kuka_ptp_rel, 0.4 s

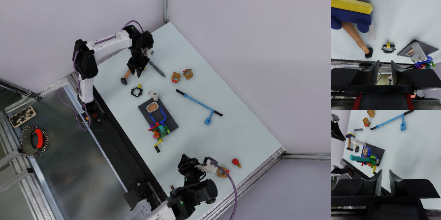R joints -11 65 52 -36 -42 -4, 281 -243 192, 59 57 -57, 35 -82 -45, 22. L joints 3 120 105 -82 6 -17, 340 295 116, -11 -13 -98, 37 -93 8, 36. Camera 217 -169 955, 15 21 -97, 81 -59 0

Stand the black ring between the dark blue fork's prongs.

R: PTP_REL {A1 -0.10, A2 -0.04, A3 -0.09, A4 -0.05, A5 -0.08, A6 -0.11}
R: GRIP(22.9)
L: PTP_REL {A1 -0.90, A2 0.24, A3 -4.99, A4 3.22, A5 -0.32, A6 -0.18}
L: GRIP(36.3)
